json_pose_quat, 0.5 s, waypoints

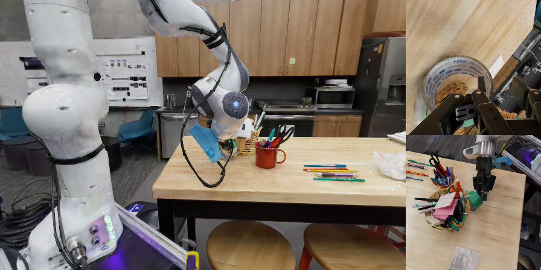R 474 -66 80, 61 58 -53, -3 69 72, 38. Camera -191 -515 323, 76 59 -26, 61 -79 -1
{"arm": {"position": [0.474, -0.066, 0.080], "rotation": [0.304, 0.112, 0.868, 0.376], "gripper": 0.038}}

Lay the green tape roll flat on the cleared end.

{"arm": {"position": [0.486, -0.062, 0.064], "rotation": [0.298, 0.115, 0.874, 0.367]}}
